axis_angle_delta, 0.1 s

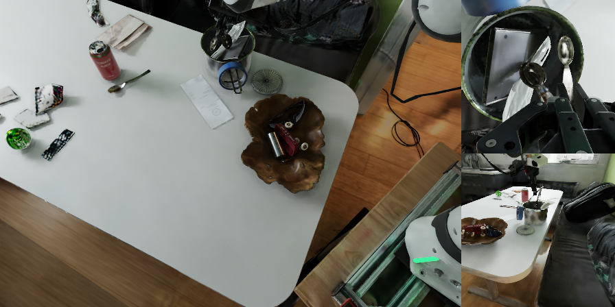R 796 -12 177, 35 13 -93, 69 64 35, 13. Camera 205 448 803, 35 -29 -89, -65 -76 -1

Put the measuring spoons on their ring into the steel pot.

position: 1.9 -0.9 -2.7; rotation: 0.99 0.14 0.01 8.7; gripper: 0.0
